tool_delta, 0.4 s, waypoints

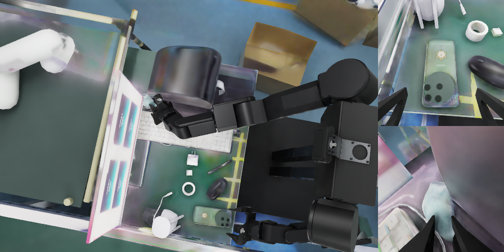R -152 1236 281, -59 57 56, 78 23 59, 20. L 174 1174 -209, -75 65 10, 13 -1 99, 92. Camera 1260, 1 99 15, 100 -1 0

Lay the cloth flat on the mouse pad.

R515488496503504500488 L500500500500500500499
